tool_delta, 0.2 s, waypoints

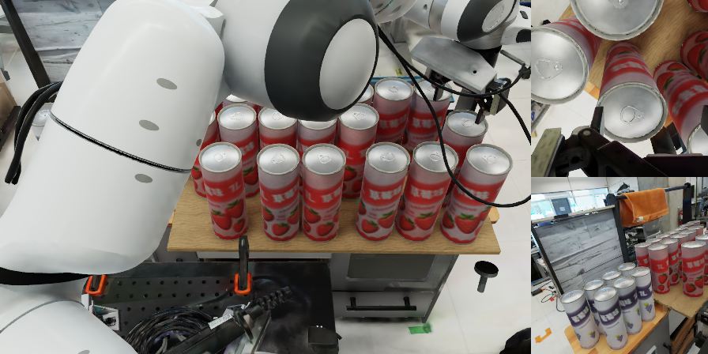R 343 600 692, 6 100 5, -66 0 75, 88. Camera 908, -3 75 67, 100 4 0

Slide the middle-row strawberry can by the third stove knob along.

R487495527500501496501
